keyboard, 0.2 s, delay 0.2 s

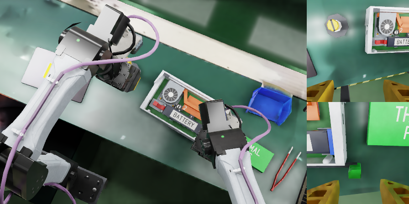R 153 991 113, 5 100 8, 86 0 -51, 41. L -79 868 277, 24 97 7, 85 -17 -50, 51. Camera 1064, 0 97 24, 100 0 0

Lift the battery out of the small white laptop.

R> a7 r1 w13 i1 q14 x1 L> d14 f26 s4 k3 e1 x1
